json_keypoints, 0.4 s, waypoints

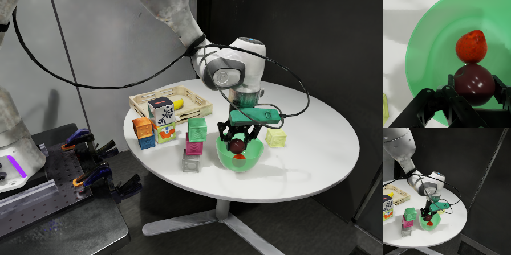R 602 -256 52, 0 1 -100, -87 49 0, 54. Camera 119 -682 521, 49 69 -53, 82 -57 0
{"arm": {"points": [602.5, -256.5, 172.2, 634.5, -273.9, 52.1, 570.5, -237.5, 52.4]}}

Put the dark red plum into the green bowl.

{"arm": {"points": [600.9, -254.1, 174.0, 615.2, -262.7, 54.0, 586.1, -246.4, 54.0]}}
